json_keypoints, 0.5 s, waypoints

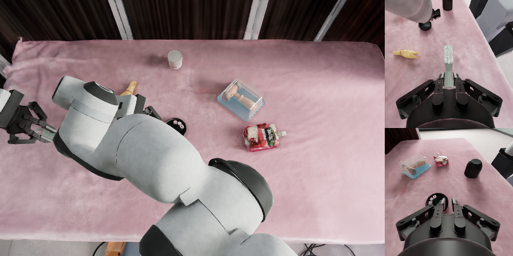R 544 60 61, -12 -71 -69, -99 17 0, 20. L 530 394 126, -14 -49 -86, -96 27 1, 22. Camera 224 -40 862, 39 1 -92, -3 -100 -2
{"right": {"points": [558.2, 144.9, 144.3, 563.3, 56.4, 61.1, 524.2, 63.1, 61.0]}, "left": {"points": [547.4, 452.0, 229.2, 510.0, 399.4, 125.8, 550.9, 388.1, 125.5]}}

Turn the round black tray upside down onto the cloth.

{"right": {"points": [558.5, 129.2, 115.4, 564.5, 42.0, 30.8, 525.1, 48.5, 30.7]}, "left": {"points": [547.2, 452.0, 229.1, 520.5, 396.4, 125.6, 539.8, 391.1, 125.5]}}
